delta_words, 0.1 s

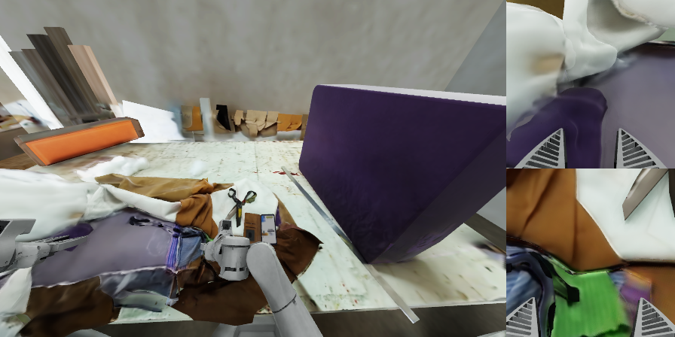R -170 634 332, -38 79 48, 92 35 16, 97. L -663 508 290, -16 71 68, 99 15 8, 51. Base. Camera 711, 0 55 83, 100 0 0

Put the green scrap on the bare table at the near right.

R left 4 down 4 near 2 tipaway 0 open 1 L down 3 away 3 open 1 B500500500
